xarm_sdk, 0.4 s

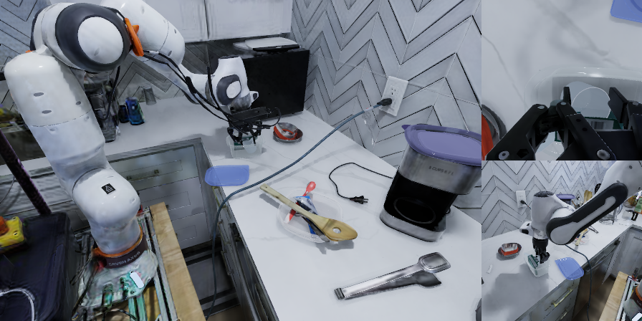R 512 192 53, 17 -5 -98, -94 30 -17, 48. Camera 125 -547 544, 35 75 -56, 89 -45 -4
arm.set_servo_cartesian([511.8, 192.1, 52.6, -170.0, 0.2, -107.9])
arm.set_gripper_position(458)

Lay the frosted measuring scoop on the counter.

arm.set_servo_cartesian([515.7, 186.0, 51.4, -170.5, 0.0, -108.3])
arm.set_gripper_position(68)
